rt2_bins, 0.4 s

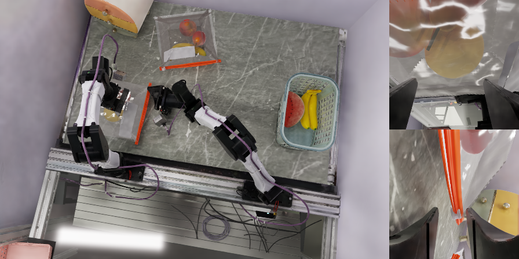R 338 231 42, 1 93 -37, 4 37 93, 36. L 225 376 94, -3 0 -100, -16 -99 0, 83. Camera -52 -11 1371, 19 3 -98, 17 -99 0

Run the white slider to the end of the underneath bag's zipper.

0 129 128 128 127 127 127 156 128 128 128 128 128 128 22
